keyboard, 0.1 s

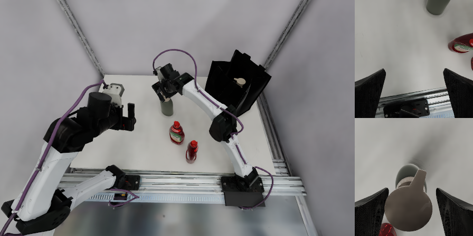R -70 688 566, -43 75 50, 76 0 65, 75. L -219 533 322, 14 63 76, 98 1 -19, 86. Camera 855, 0 86 52, 100 0 0

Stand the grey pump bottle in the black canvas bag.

R> x1
